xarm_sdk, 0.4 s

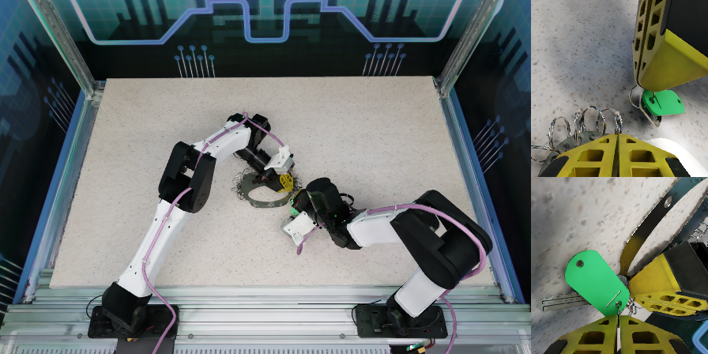R 311 -92 37, 67 35 -65, 29 69 67, 3. L 352 -61 16, -49 -72 -49, -86 50 12, 2. Camera -159 -2 953, 50 1 -86, 0 -100 -1
right.set_servo_cartesian([311.3, -91.9, 37.4, 134.4, 21.3, 137.2])
right.set_gripper_position(28)
left.set_servo_cartesian([352.3, -60.9, 16.0, 165.8, -60.0, -107.8])
left.set_gripper_position(20)

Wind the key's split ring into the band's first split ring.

right.set_servo_cartesian([315.3, -80.8, 40.6, 137.2, 21.6, 139.0])
right.set_gripper_position(0)
left.set_servo_cartesian([352.2, -61.8, 18.8, 165.8, -60.2, -107.7])
left.set_gripper_position(0)
